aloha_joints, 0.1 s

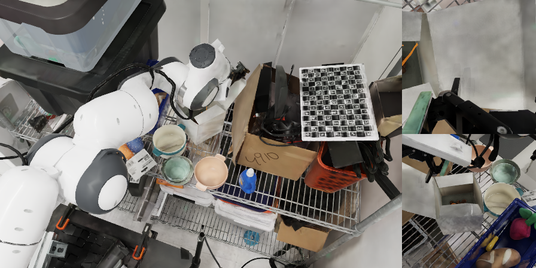R joints -5 67 -14 -53 18 152 107, 898 -201 200, 54 -13 -83, 66 -56 51, 88. Camera 158 -366 1038, 51 20 -84, 37 -93 1
[-0.080, 1.169, -0.248, -0.921, 0.308, 2.646, 1.876, 1.00]

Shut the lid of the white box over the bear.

[-0.082, 1.191, -0.237, -0.903, 0.313, 2.655, 1.869, 1.00]
